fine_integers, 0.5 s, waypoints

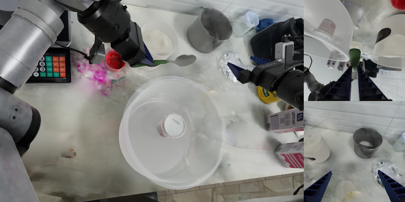R 434 -309 204, 77 24 -60, 29 -96 -1, 103. L 420 -1 187, -17 -70 -69, 97 0 -24, 14. Camera 152 196 708, 26 -33 -91, -8 -94 32
43439,-30932,20410,-26605,-3835,-13333,10340,41960,-96,18732,17353,19244,-9674,1406

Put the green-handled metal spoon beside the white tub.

43439,-30932,20410,-26605,-3835,-13333,10340,43229,-768,6835,18128,19610,-6080,12
